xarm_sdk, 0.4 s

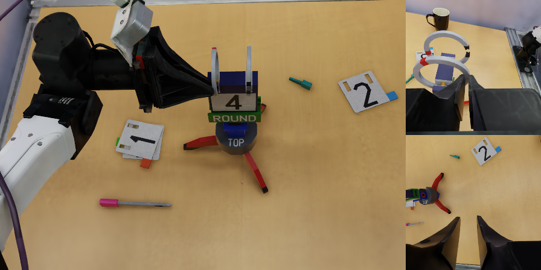R 298 -260 312, 75 15 -64, -15 -91 -39, 24. L 348 72 293, 2 -100 0, -98 -2 21, 7. Camera 2 -2 854, 43 12 -90, 6 -99 -10
right.set_servo_cartesian([297.6, -259.7, 312.2, -148.6, -41.3, -31.4])
right.set_gripper_position(245)
left.set_servo_cartesian([348.0, 72.0, 292.9, 89.1, -77.6, 2.1])
left.set_gripper_position(74)

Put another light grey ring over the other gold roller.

right.set_servo_cartesian([297.6, -259.7, 312.5, -148.6, -41.4, -31.4])
right.set_gripper_position(253)
left.set_servo_cartesian([349.8, 71.6, 306.3, 90.3, -54.4, 0.9])
left.set_gripper_position(0)
